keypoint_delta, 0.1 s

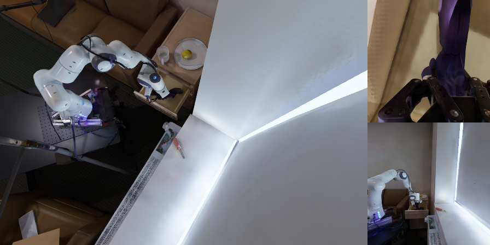R -170 1582 591, 4 100 6, 16 -7 98, 42. Camera 1452, 0 98 22, 100 0 0

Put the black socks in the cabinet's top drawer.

R497499498507498539494503461
